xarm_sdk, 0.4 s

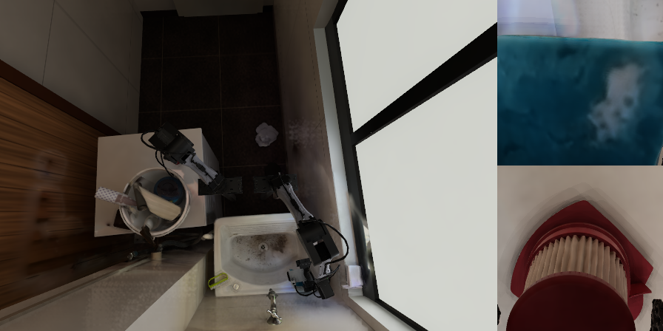R -211 -384 38, -11 -30 -95, -93 38 -1, 85. L 449 247 11, 31 -18 -93, -95 -16 -28, 90. Camera 133 -2 1228, -20 1 -98, 5 100 0
right.set_servo_cartesian([-210.5, -383.7, 38.2, -179.2, -18.9, -112.3])
right.set_gripper_position(766)
left.set_servo_cartesian([449.2, 246.7, 11.4, -163.2, -13.0, -84.1])
left.set_gripper_position(818)

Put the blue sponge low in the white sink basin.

right.set_servo_cartesian([-212.4, -378.1, 100.7, -179.6, -18.9, -112.2])
right.set_gripper_position(775)
left.set_servo_cartesian([455.0, 254.5, 12.1, -163.2, -11.4, -82.2])
left.set_gripper_position(646)
